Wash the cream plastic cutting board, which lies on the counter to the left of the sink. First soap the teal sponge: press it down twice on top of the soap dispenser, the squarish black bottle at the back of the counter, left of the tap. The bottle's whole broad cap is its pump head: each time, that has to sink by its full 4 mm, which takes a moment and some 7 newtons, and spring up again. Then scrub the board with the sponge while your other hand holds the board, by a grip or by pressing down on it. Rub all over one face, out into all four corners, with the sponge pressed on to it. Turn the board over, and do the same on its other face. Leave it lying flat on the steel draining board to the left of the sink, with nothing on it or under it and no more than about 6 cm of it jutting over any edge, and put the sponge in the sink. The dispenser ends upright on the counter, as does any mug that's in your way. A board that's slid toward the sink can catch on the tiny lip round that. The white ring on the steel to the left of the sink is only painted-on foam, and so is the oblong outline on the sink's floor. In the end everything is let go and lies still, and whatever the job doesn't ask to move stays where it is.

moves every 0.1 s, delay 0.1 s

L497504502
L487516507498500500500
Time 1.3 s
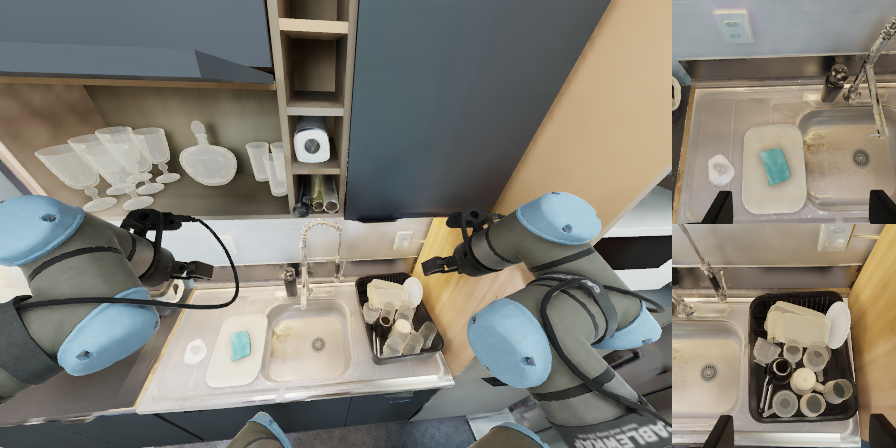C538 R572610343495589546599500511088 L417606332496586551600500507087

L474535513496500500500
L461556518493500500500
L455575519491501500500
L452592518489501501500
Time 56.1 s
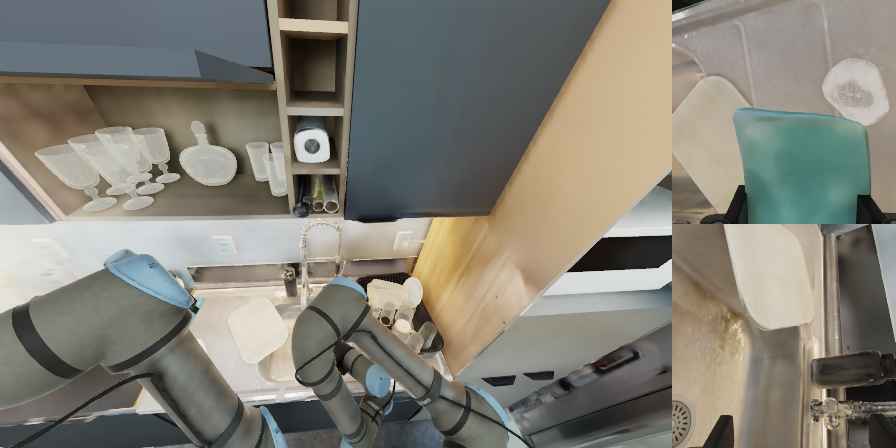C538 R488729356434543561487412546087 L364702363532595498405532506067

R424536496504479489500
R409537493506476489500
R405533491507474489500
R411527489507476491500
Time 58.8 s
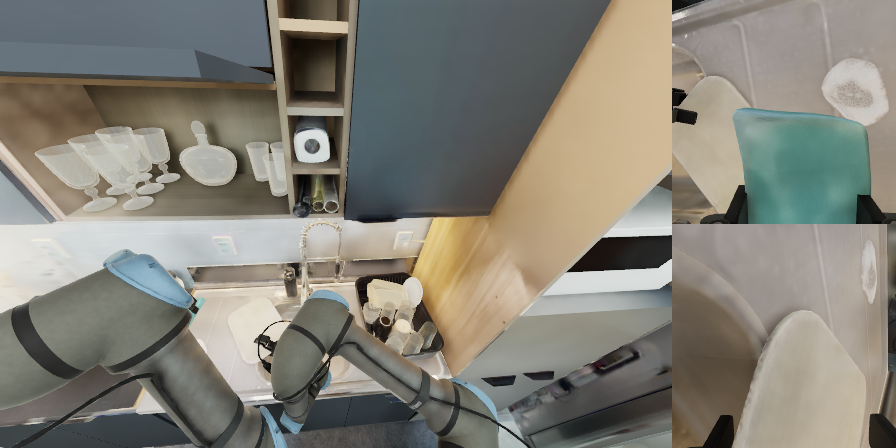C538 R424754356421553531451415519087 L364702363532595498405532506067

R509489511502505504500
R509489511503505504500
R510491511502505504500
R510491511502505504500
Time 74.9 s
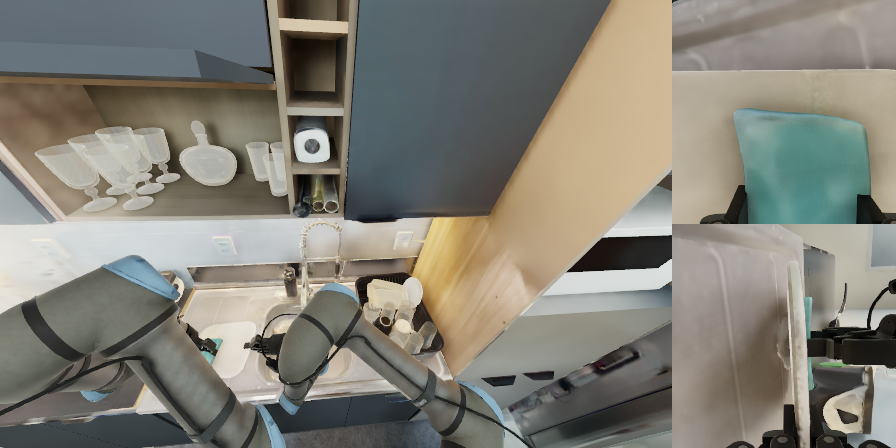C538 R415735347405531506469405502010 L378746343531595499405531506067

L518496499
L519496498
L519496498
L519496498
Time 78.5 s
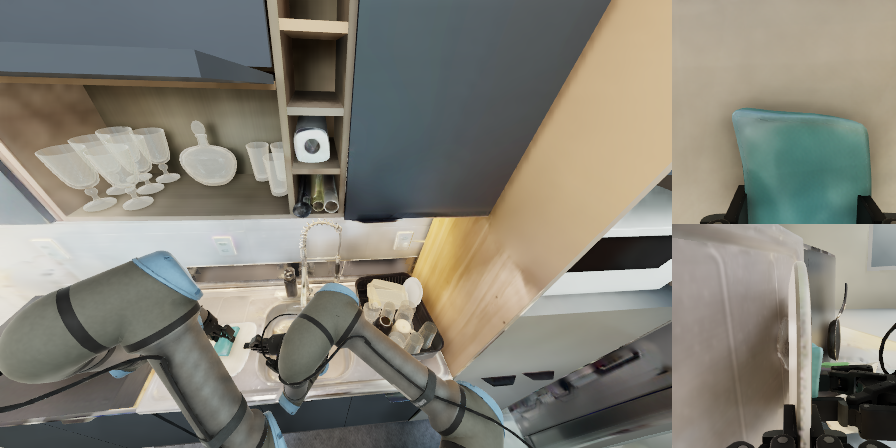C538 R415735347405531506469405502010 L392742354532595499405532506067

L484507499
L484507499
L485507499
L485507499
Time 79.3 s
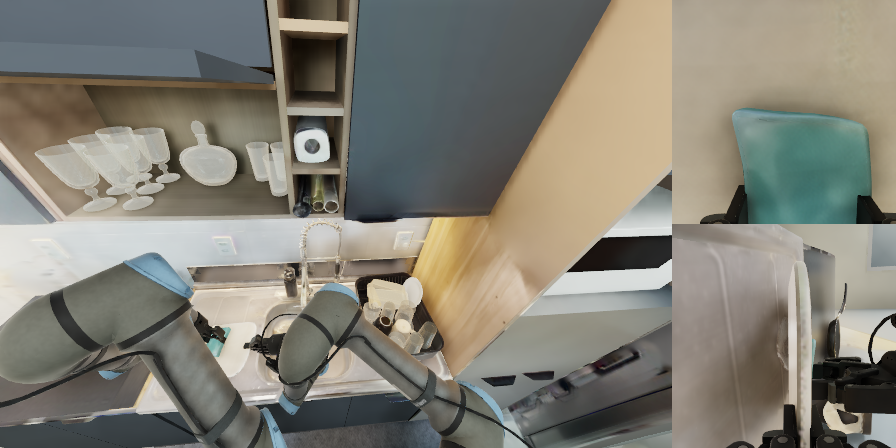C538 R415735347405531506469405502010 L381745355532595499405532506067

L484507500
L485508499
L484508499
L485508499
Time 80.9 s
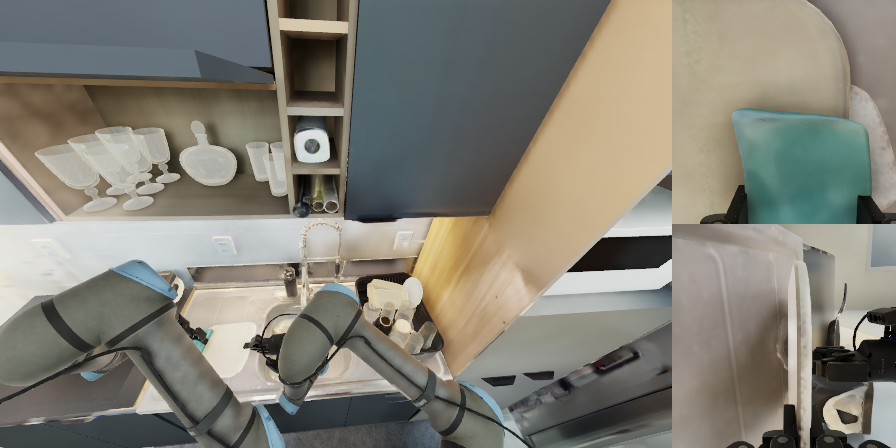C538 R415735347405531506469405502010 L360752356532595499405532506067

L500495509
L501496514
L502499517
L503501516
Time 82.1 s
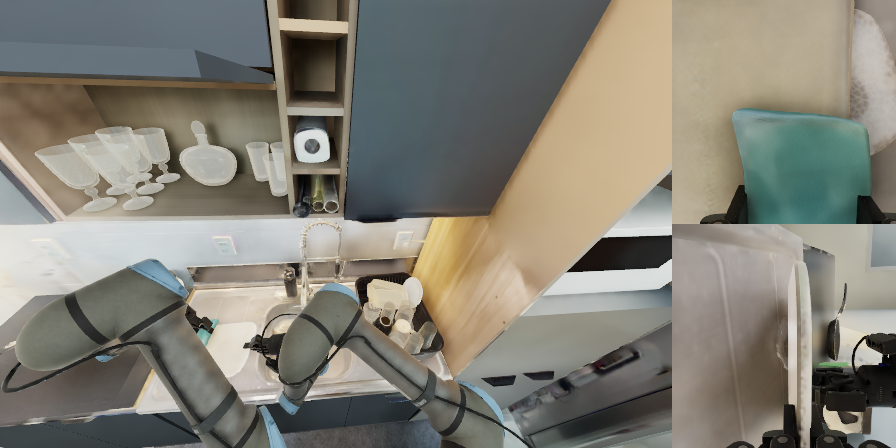C538 R415735347405531506469405502010 L361752368531595499405531506067

L519496499
L519496499
L520496499
L519496498
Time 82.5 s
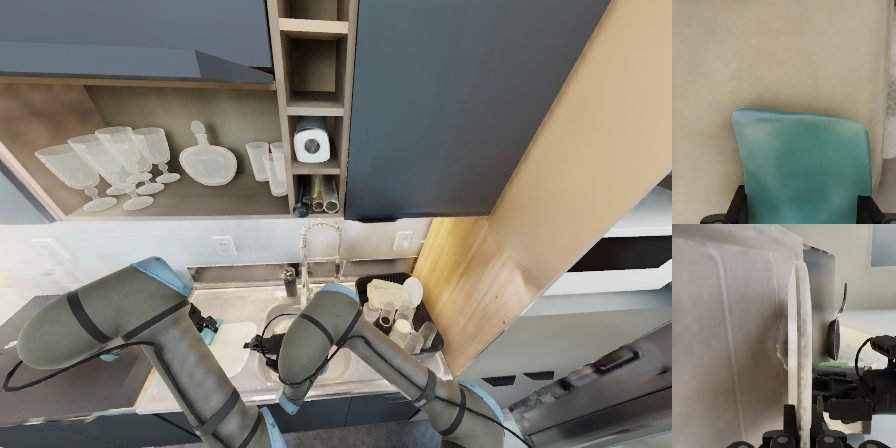C538 R415735347405531506469405502010 L367750368531595499405531506067

L518497499
L518497498
L518497499
L519496498
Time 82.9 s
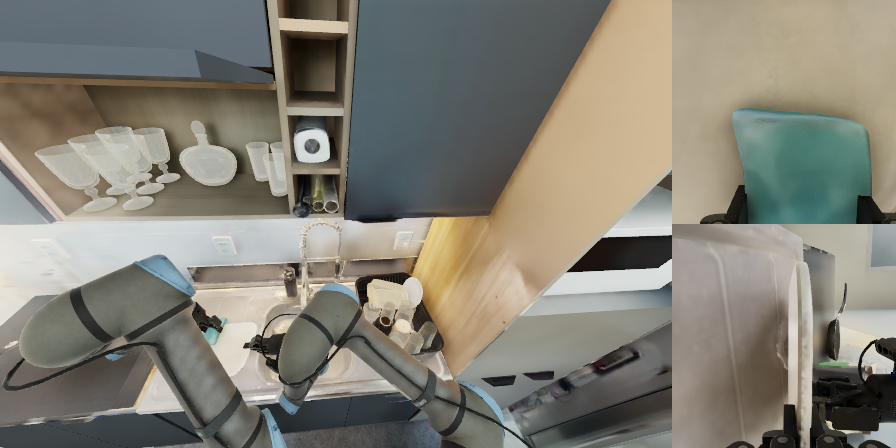C538 R415735347405531506469405502010 L372749368531595499405531506067

L519496499
L519496498
L519496499
L519496498
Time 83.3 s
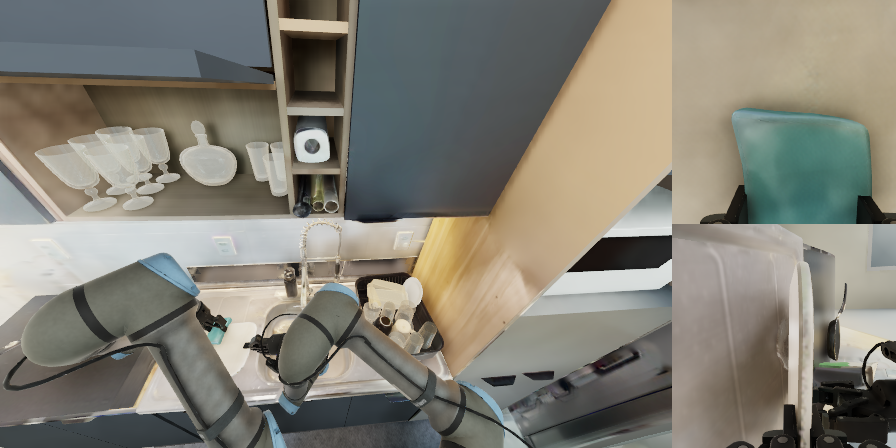C538 R415735347405531506469405502010 L378747367531595499405531506067

L518496499
L518496498
L518496499
L518496498
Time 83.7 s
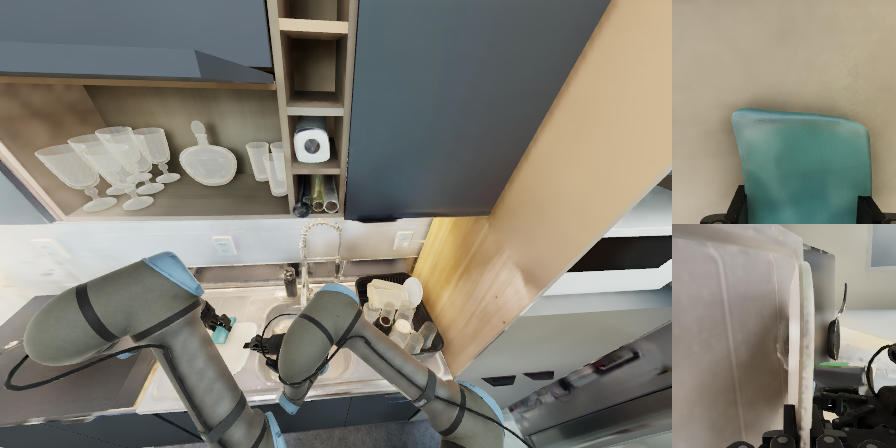C538 R415735347405531506469405502010 L384745367531595499405531506067

L518496499
L518496498
L519496499
L519496498
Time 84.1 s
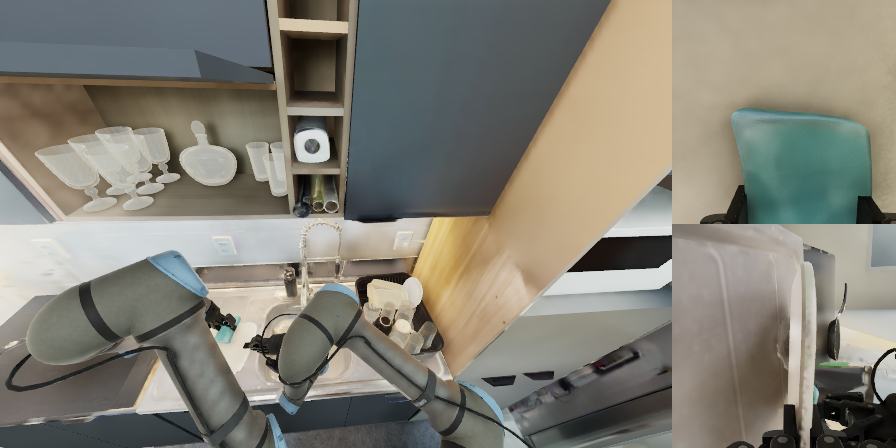C538 R415735347405531506469405502010 L389743367531595499405531506067

L517496499
L517496498
L517495499
L518495499
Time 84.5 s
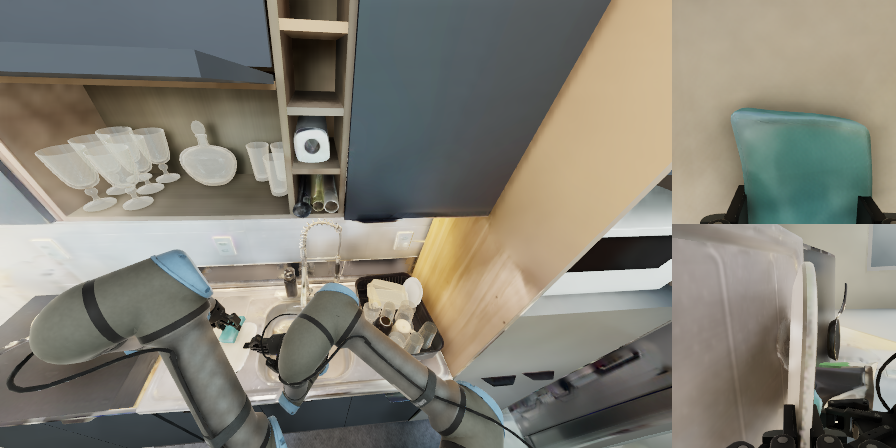C538 R415735347405531506469405502010 L395742367532595499405532506067

L518495499
L517496499
L518495499
L518495499
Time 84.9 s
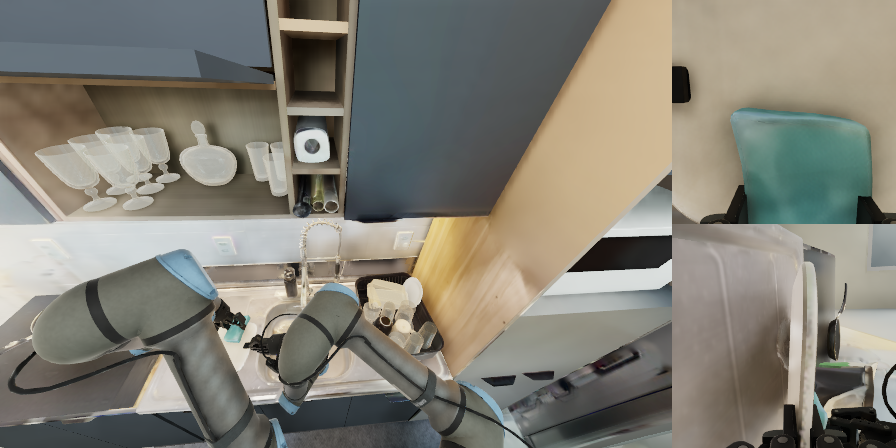C538 R415735347405531506469405502010 L401740367532595499405532506067

L517495499
L516496499
L516496499
L517495498
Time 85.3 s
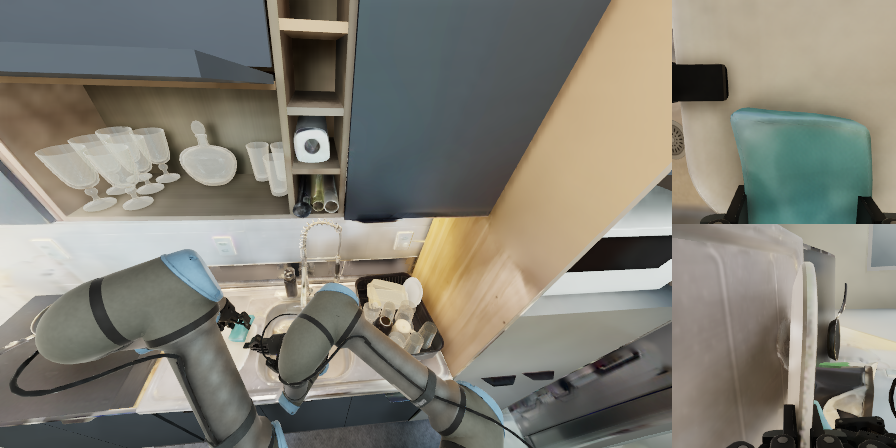C538 R415735347405531506469405502010 L406738367532595498405532506067

L517495498
L518495499
L518496499
L518495499
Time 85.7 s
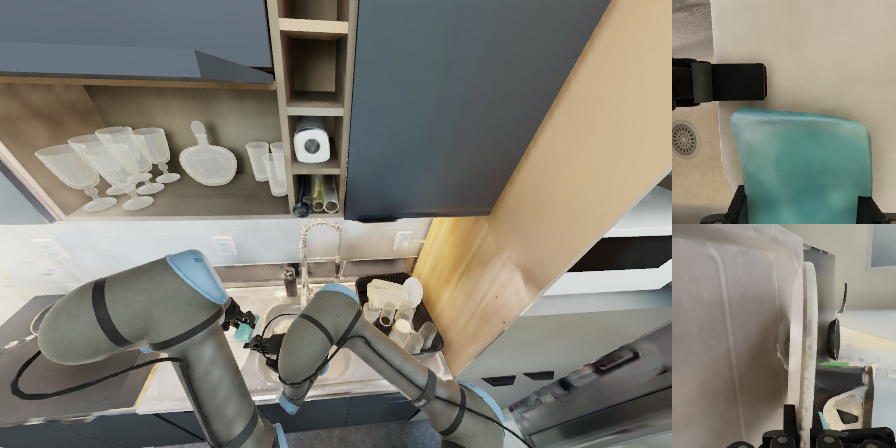C538 R415735347405531506469405502010 L412736366532595499405532506067

L516496498
L510497499
R500499500 L503495500
R500498500 L498492502
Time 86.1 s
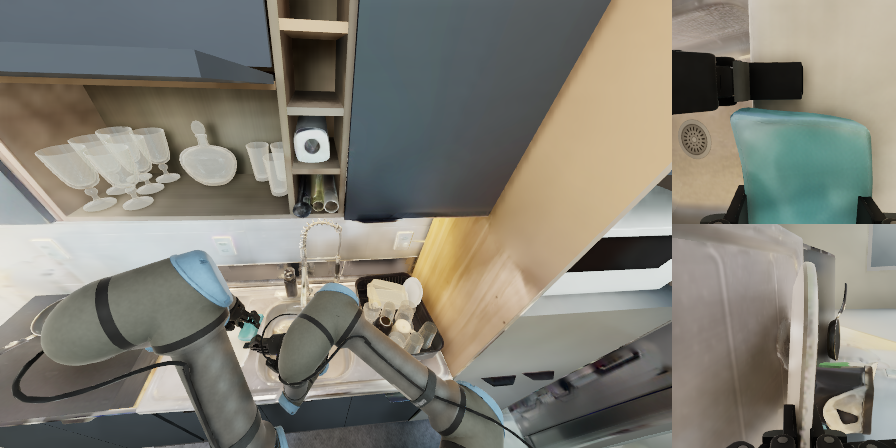C538 R415735347405531506469405502010 L416735366532595498405532506067

R500497500 L497490503
R500497500 L496490504
R500498500 L496491503
R500498500 L495492503
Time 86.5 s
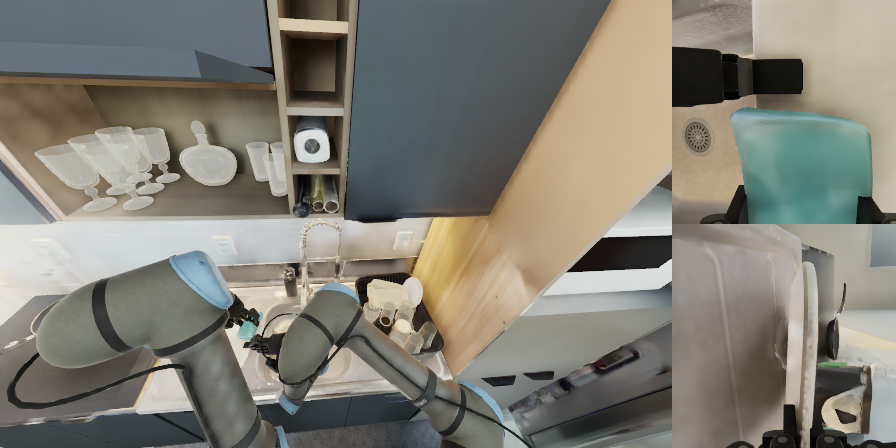C538 R415734347405531506469405502010 L416732367532595498405532506067

R500498500 L496493502
R500498500 L496494502
R500498500 L497494502
L497495502
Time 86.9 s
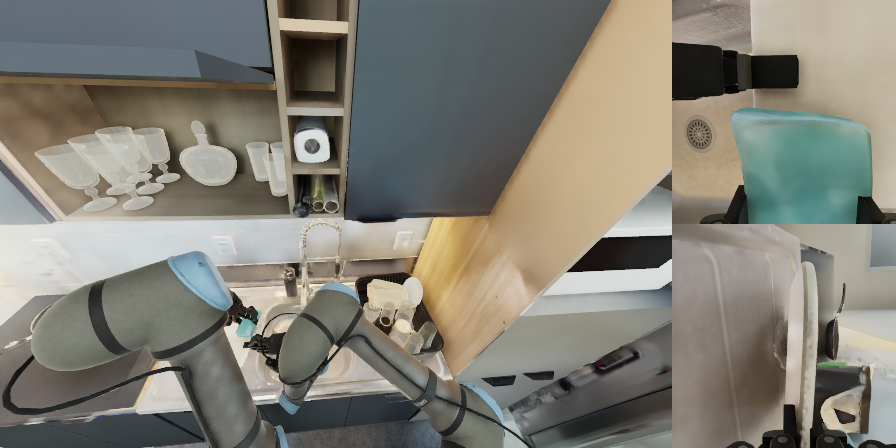C538 R415733347405531506469405502010 L415729368532595498405532506067

R500498500 L497495502
L497495501
L498495501
R500499500 L498496501
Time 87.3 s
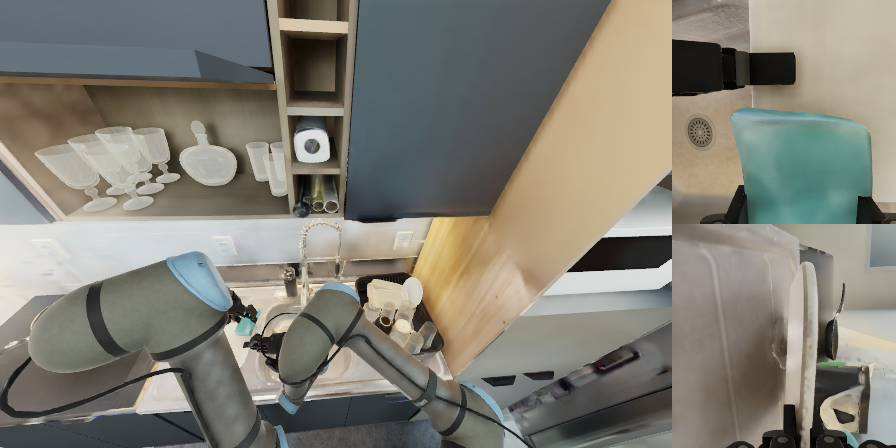C538 R415733347405531506469405502010 L414728368532595498405532506067

L498497501
L498497501
R500499500 L498497501
L498497501
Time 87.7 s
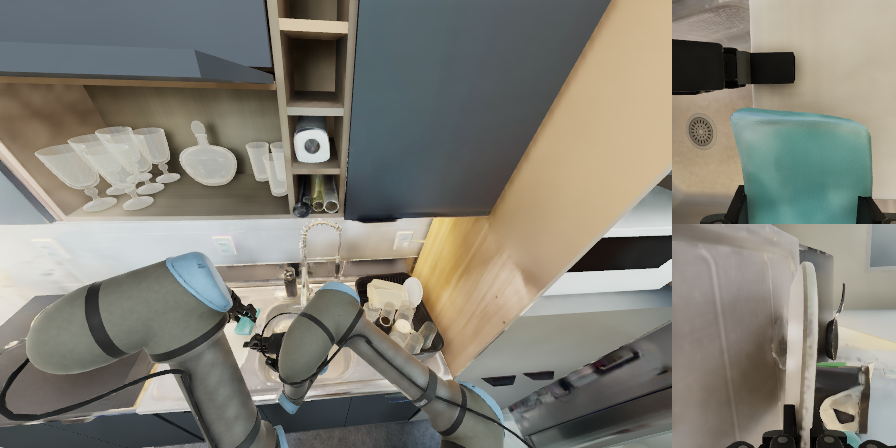C538 R415732347405531506469405502010 L414727368532595498405532506067

L498497501
R500499500 L498497501
L498497501
L498497501
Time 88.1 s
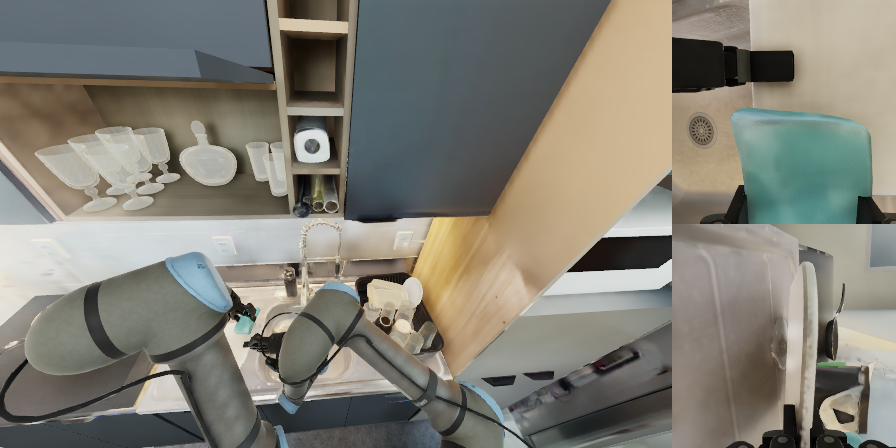C538 R415732347405531506469405502010 L413726369532595498405532506067

R500499500 L498497501
L498497501
L498497501
L498498501
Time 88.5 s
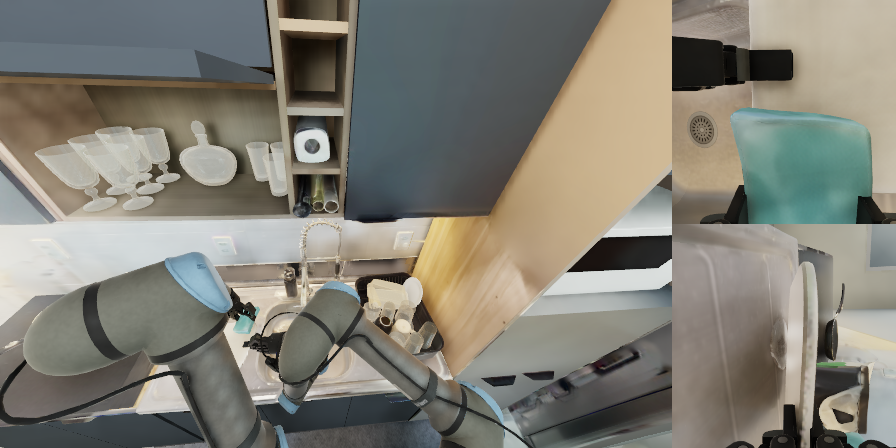C538 R415732347405531506469405502010 L413725369532595498405532506067

L498499501
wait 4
L485494501
L448479502
L404460499
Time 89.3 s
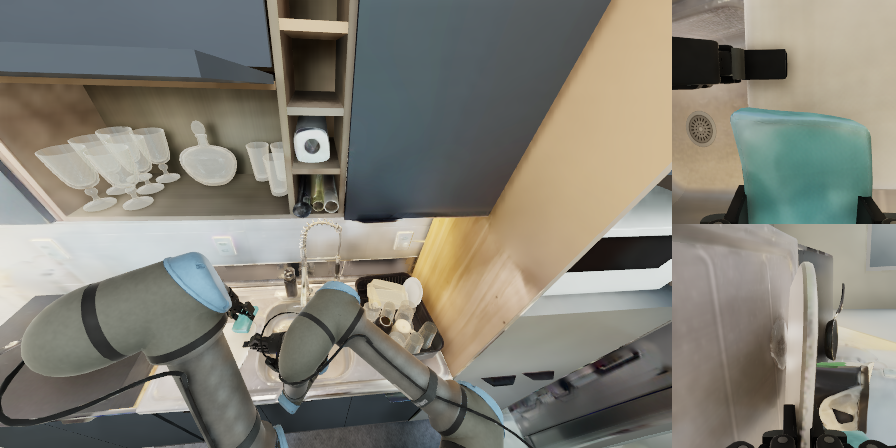C538 R415732347405531506469405502010 L409723369532595498405532506067

L378445489
L383443479
L417457479
L461479488
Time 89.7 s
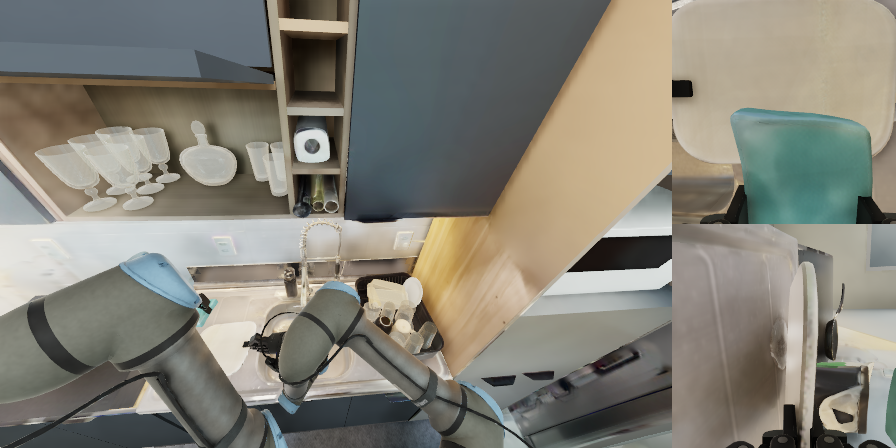C538 R415732347405531506469405502010 L370705365532595498405532506067

L491494497
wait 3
R499499501
R497496502499500499491
R494492505499500497491
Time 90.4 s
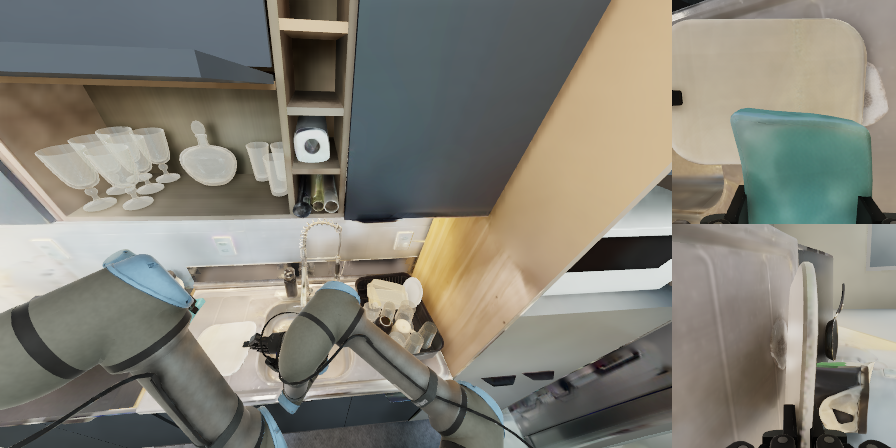C538 R415732347405531506469405502010 L364702363532595498405532506067

R492488507499500495491
R490485509500501493491
R489481509499501492491
R489477509499501491491
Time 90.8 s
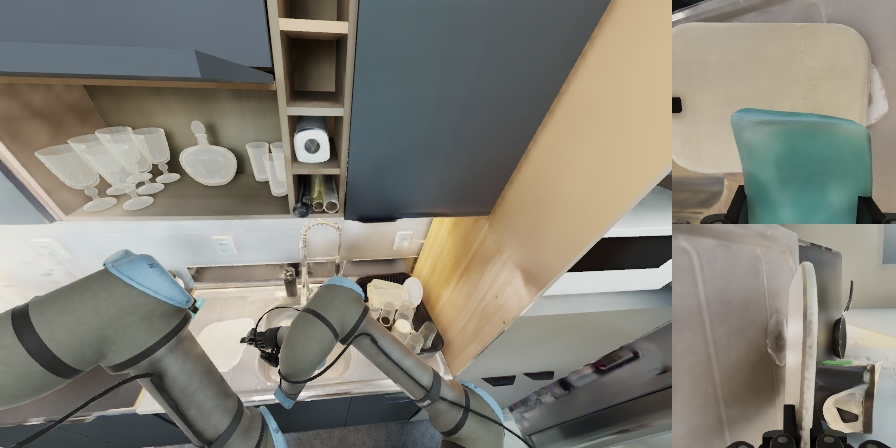C538 R412727349408538506462407503010 L364702363532595498405532506067

R490474508499501490491
R492472507499501488491
R495470505499501487491
R500468504499500486491
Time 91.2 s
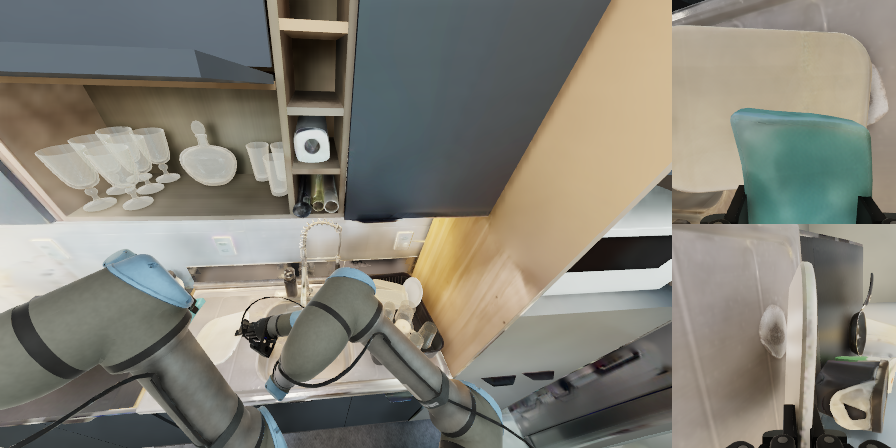C538 R409718352414550507450414505010 L364702363532595498405532506067

R505467501499500486491
R510465498499500485491
R515465494499500485491
R520464492500499484491
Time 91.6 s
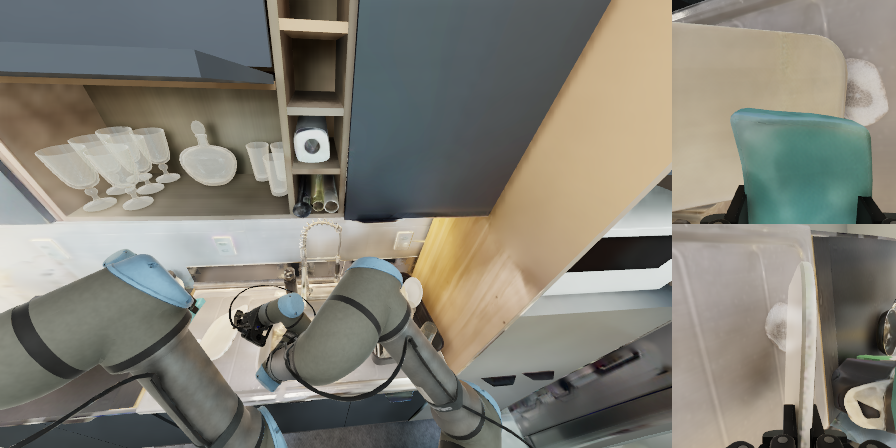C538 R411706353425565506435424507010 L364702363532595498405532506067

R525465490500499484491
R530466487500498484491
R535468485499498485491
R538469483499498485491
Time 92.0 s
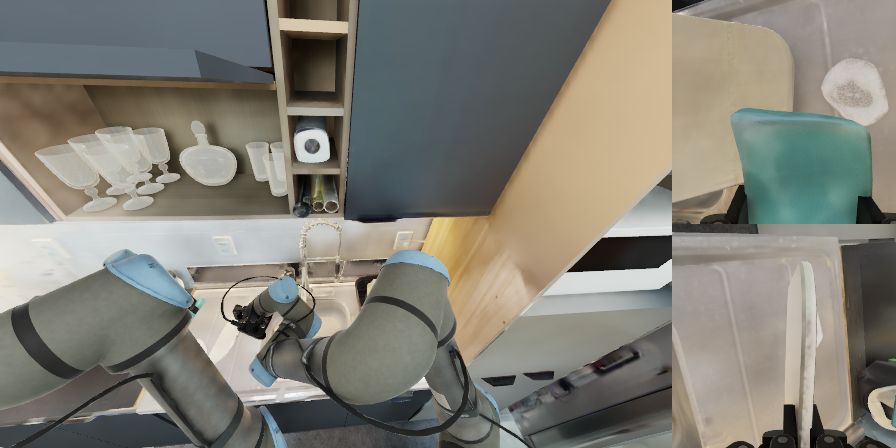C538 R421693349439579505421439506010 L364702363532595498405532506067

R540471483499498486491
R541473482500497487491
R541476483500497488491
R539479483500497488491
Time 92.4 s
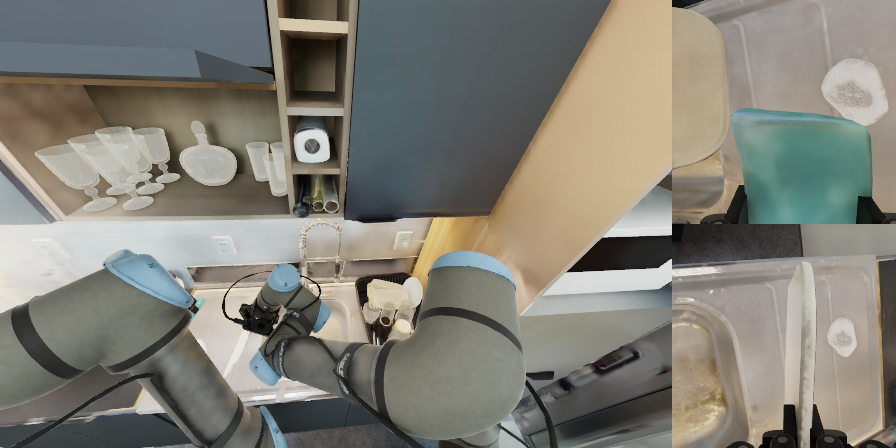C538 R435683343454589502411454504010 L364702363532595498405532506067

R536482484499498489491
R532485486499498491491
R527488488500498493491
R520491492500498495491
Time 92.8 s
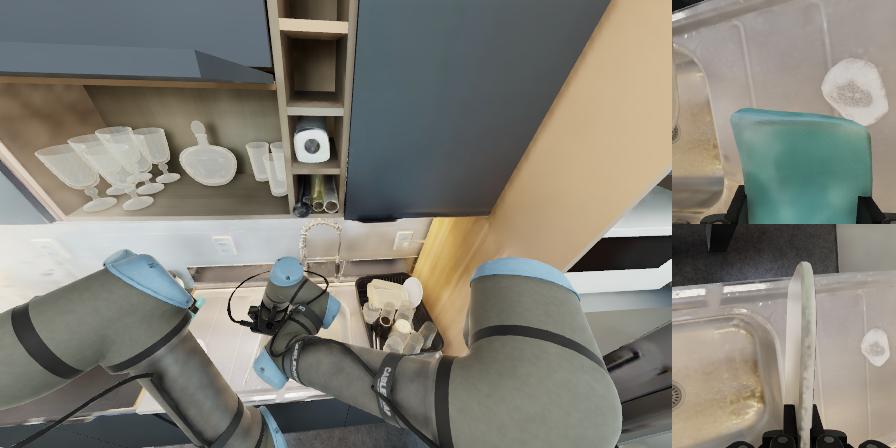C538 R448676337466594500406466502010 L364702363532595498405532506067

R512495495
R505498498
hold
hold
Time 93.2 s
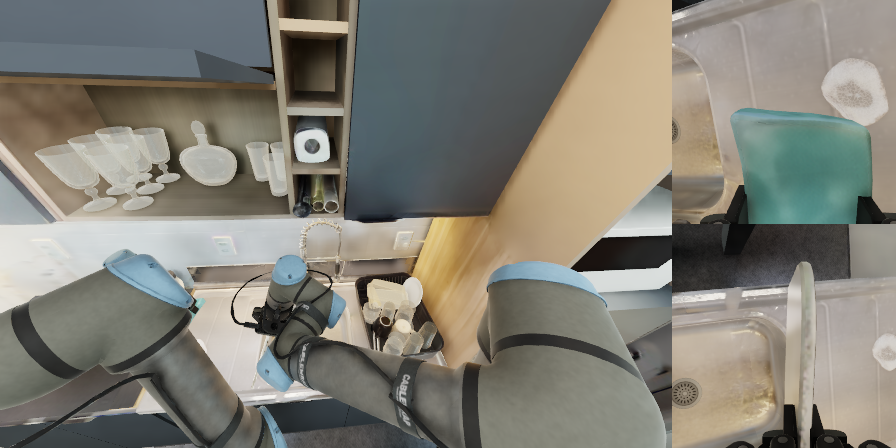C538 R452674335469595500405469500010 L364702363532595498405532506067

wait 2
R500501500493522500491
R500501500486543500491
R500501500481559500491
R499500500481558500491
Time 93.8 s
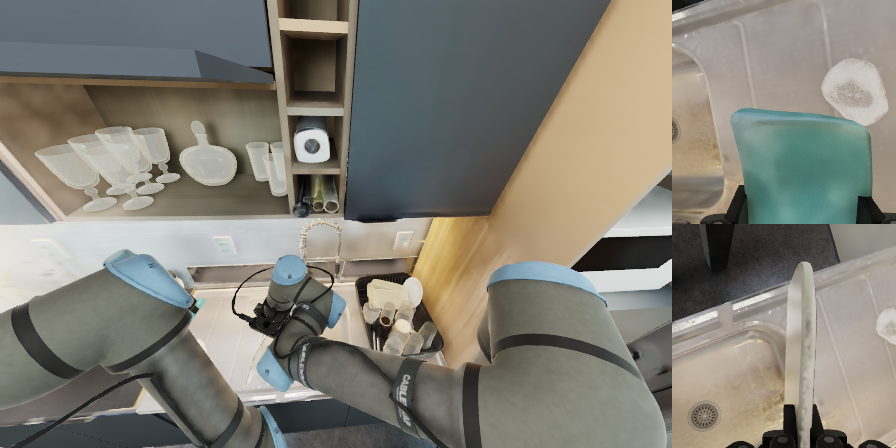C538 R453674335469595500411471534010 L364702363532595498405532506067

R499500501481559500491
R499500501481559500491
R500500501481559500491
R500500500481559500491
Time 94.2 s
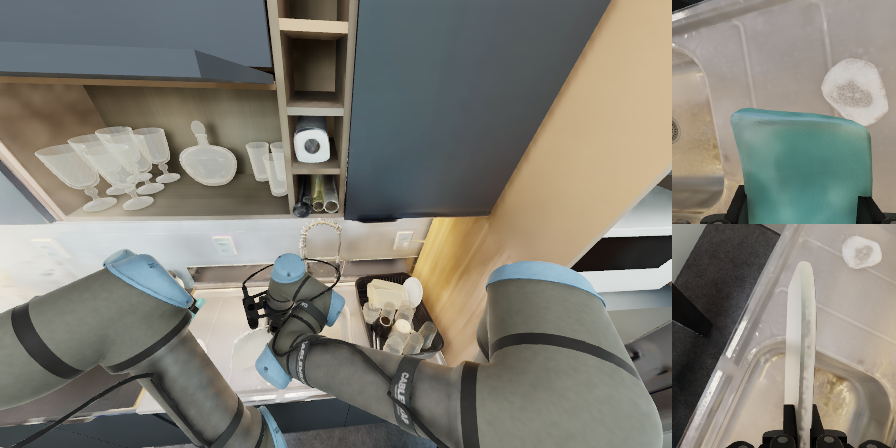C538 R453674335469595500460487591010 L364702363532595498405532506067

R500500500481559500491
R499500500481558500491
R499500501481558501491
R499500501481558501491
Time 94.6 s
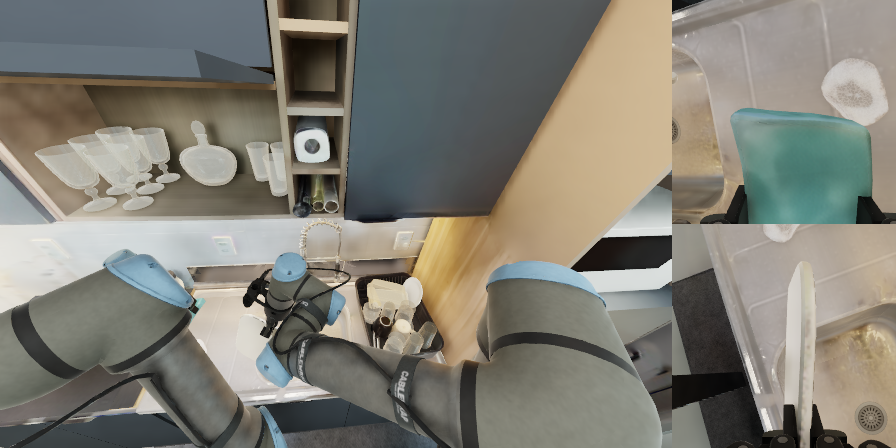C538 R453674335470595500533510594010 L364702363532595498405532506067

R499501501481559500491
R500501500481559500491
R500501500481559500491
R500500500481559501491
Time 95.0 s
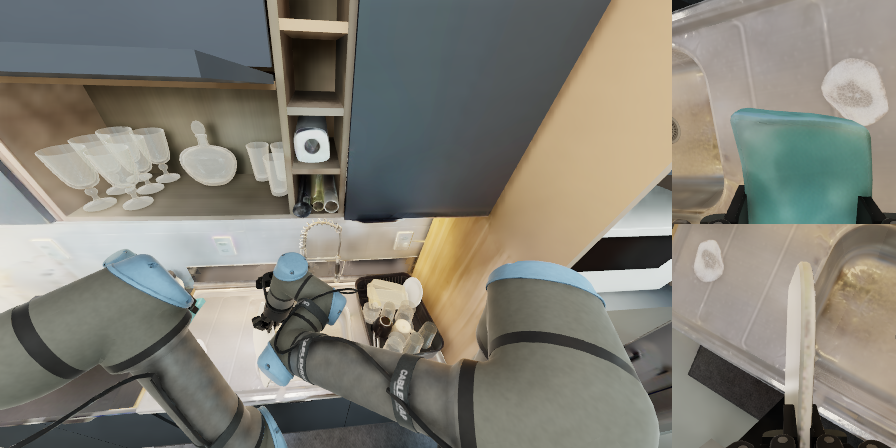C538 R453675335470595500586527542010 L364702363532595498405532506067

R499499500488537500491
R500499501495516500491
hold
hold
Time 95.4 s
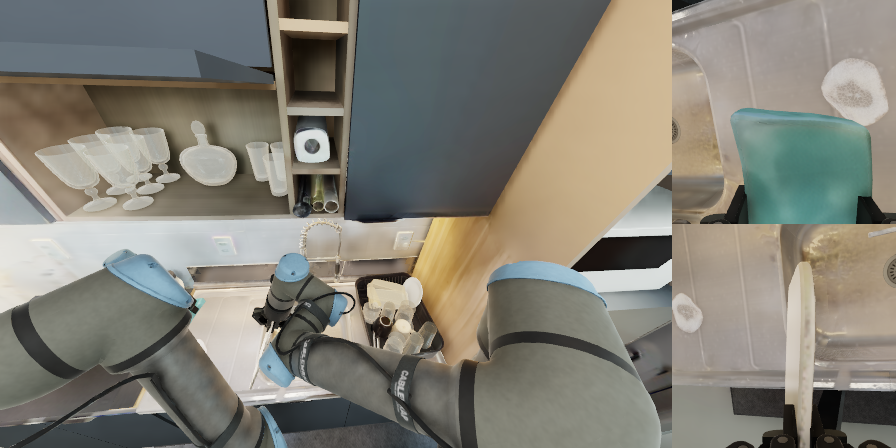C538 R453675335470595500595530499010 L364702363532595498405532506067

hold
R497500501
R492502503500500502491
R485506506500501504491
R478510509500501506491
R472513513501502507491
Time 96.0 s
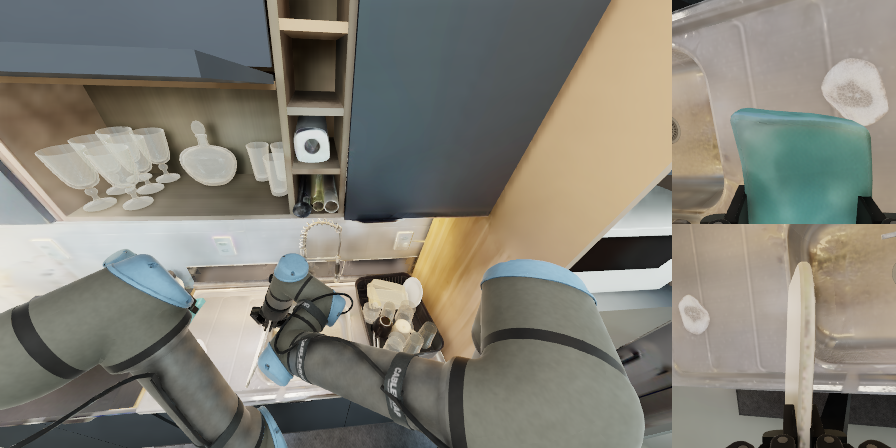C538 R449676336467594500594533499010 L364702363532595498405532506067

R466516515501502509491
R462520517501503510491
R460523518500503512491
R459525519500503513491
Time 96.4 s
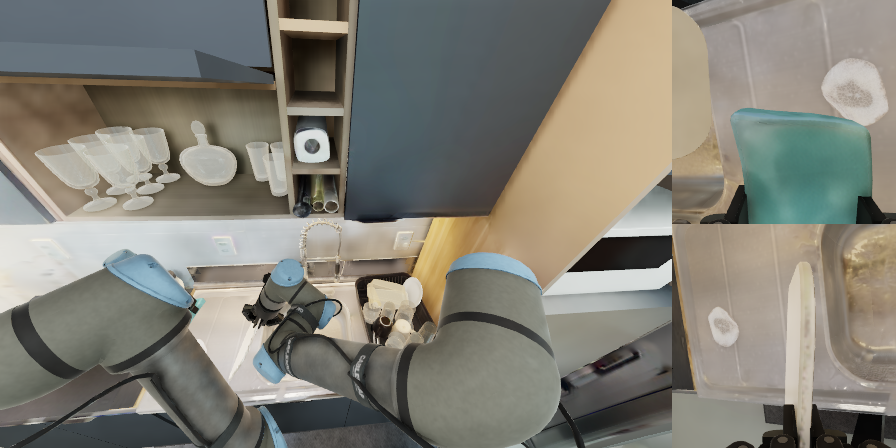C538 R437681342456590503590544497010 L364702363532595498405532506067

R459527518500502514491
R459530518501502514491
R462532517501502515491
R466534515501502515491
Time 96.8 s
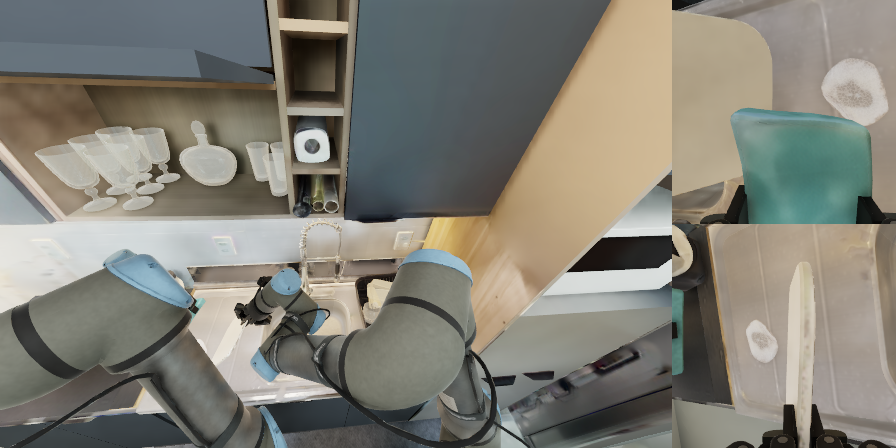C538 R422691349441581505580559495010 L364702363532595498405532506067

R471534512500502516491
R476535509500501516491
R481536507501501516491
R486536504501500515491
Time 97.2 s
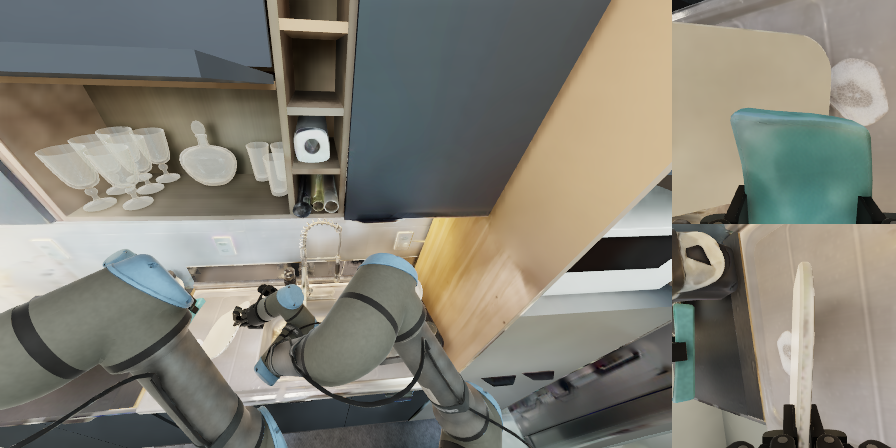C538 R412703353426567507567574494010 L364702363532595498405532506067

R492536501501500515491
R497534498501500514491
R502533495501500513491
R505531493501499512491
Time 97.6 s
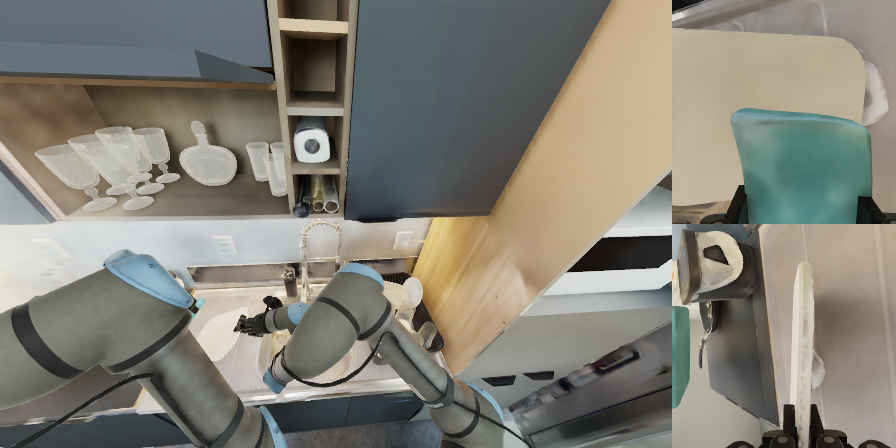C538 R409716353415552508552586495010 L364702363532595498405532506067

R509529491501499512491
R511527490501499511491
R512523490501499509491
R512520491501499508491
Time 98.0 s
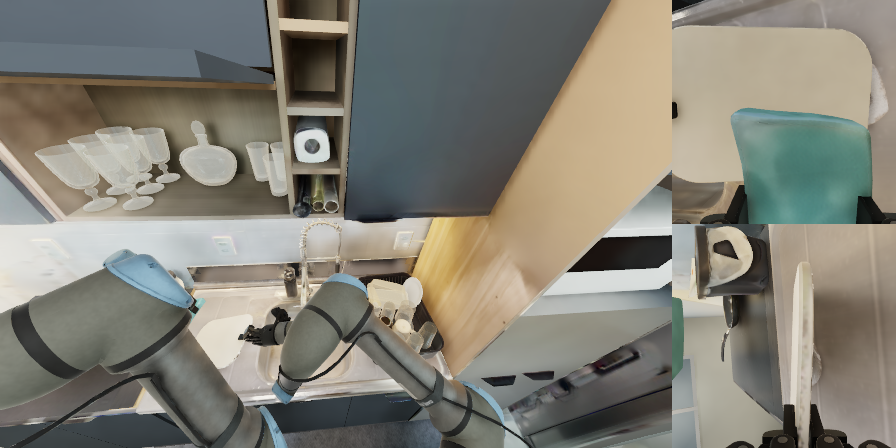C538 R412726350408539507539592497010 L364702363532595498405532506067

R511516491501499506491
R508512493500499505491
R505508495
R502504498
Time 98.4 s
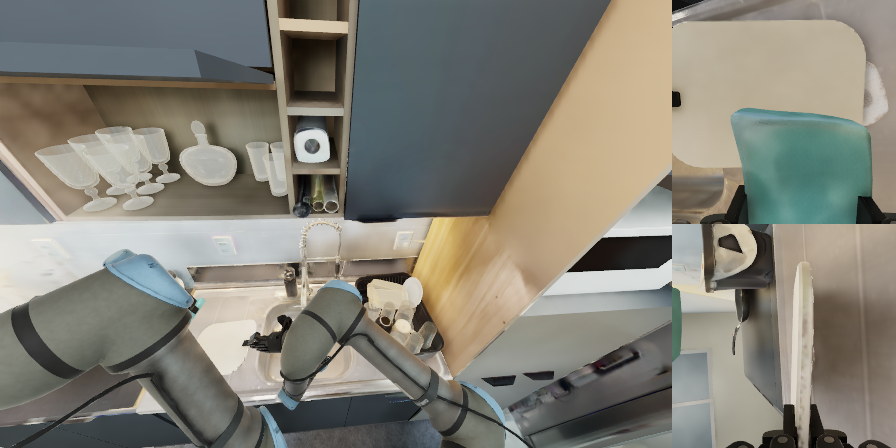C538 R415731347405532507532595498010 L364702363532595498405532506067

R501502499
hold
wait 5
L511507503
L538522510
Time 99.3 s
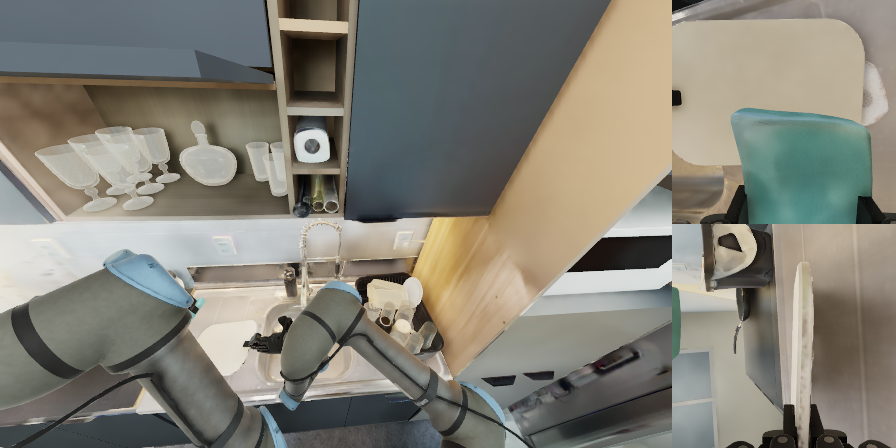C538 R416732347405531506531595498010 L364702363532595498405532506067

L575541515
L603553514
L612555505
L601546496
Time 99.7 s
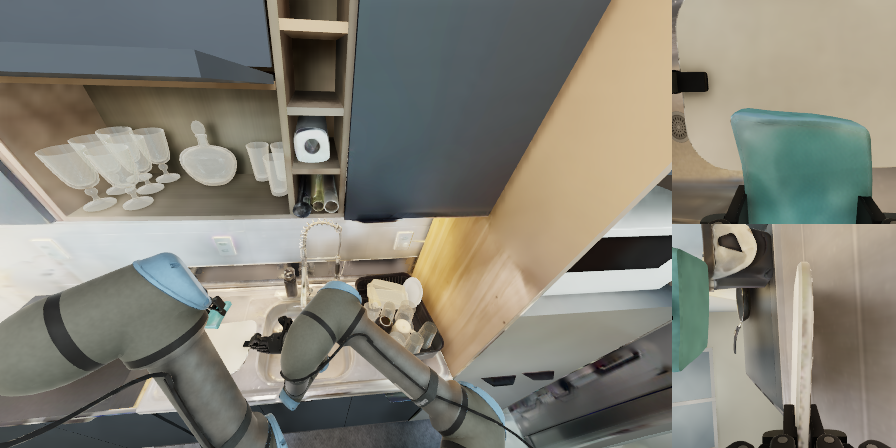C538 R416732347405531506531595498010 L391716368531595499405531506067

L570530492
L533514495
L508505498
L501502499
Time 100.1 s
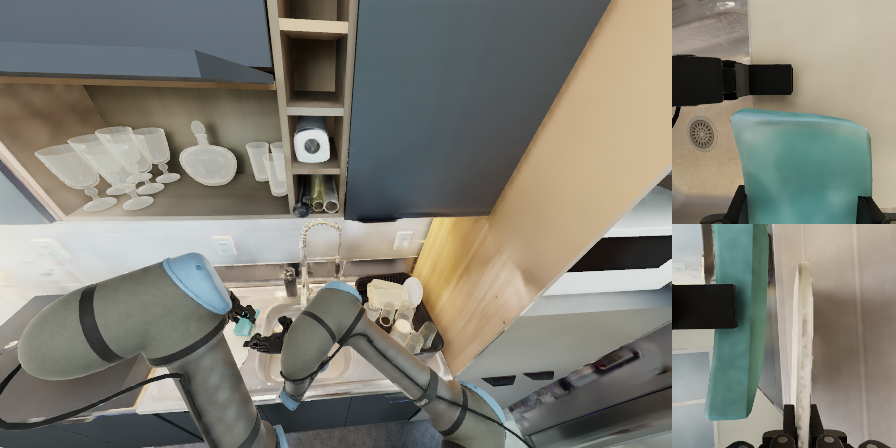C538 R416732347405531506531595498010 L414725366532595499405532506067

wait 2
R500503500 L502507500
R500506500 L504512499
R500508500 L505516499
R499507500 L506516499
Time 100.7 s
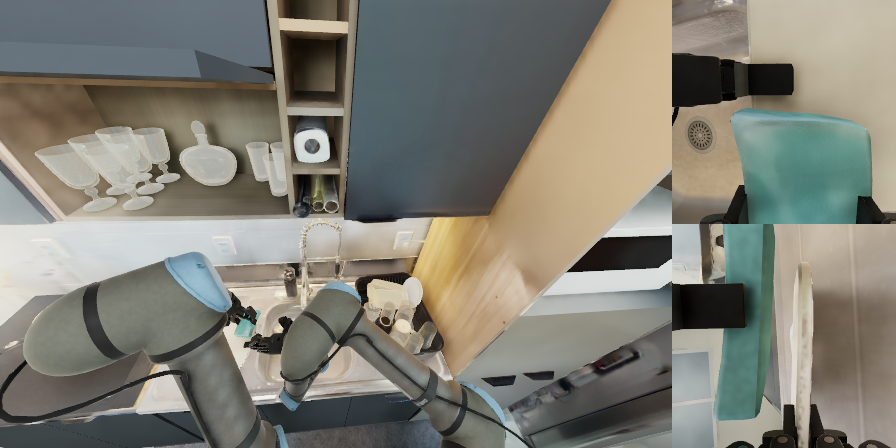C538 R416733347405531506531595498010 L414728366532595498405532506067

R499507500 L505515500
R499504500 L505513500
R500502501 L505512500
L498510500
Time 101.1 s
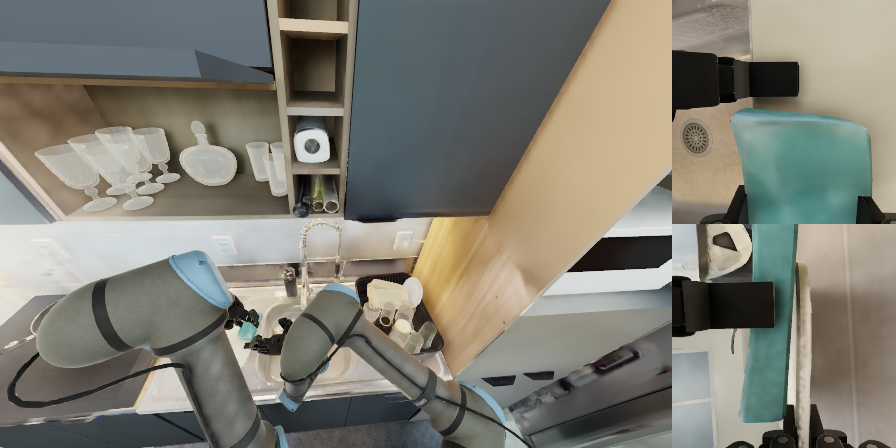C538 R416735347405531506531595498010 L416733366532595498405532506067

L491508500
L484506500
L484506499
L484506499
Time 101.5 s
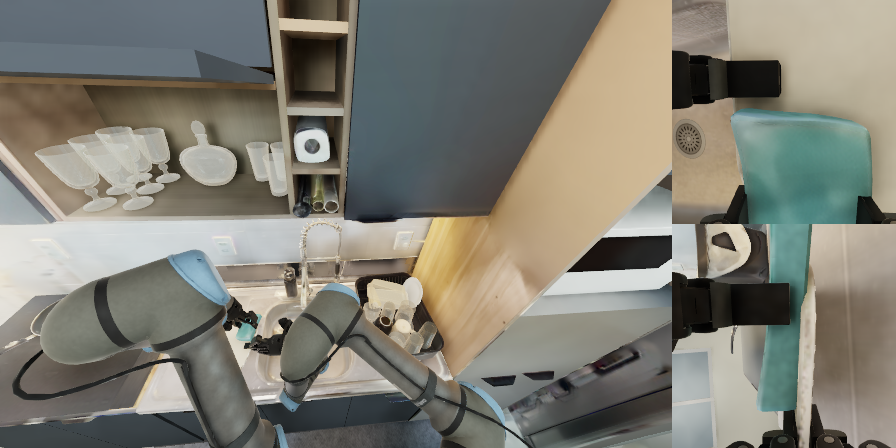C538 R416735347405531506531595498010 L413736366532595499405532506067

L484506499
L483506500
L486505500
L486505500
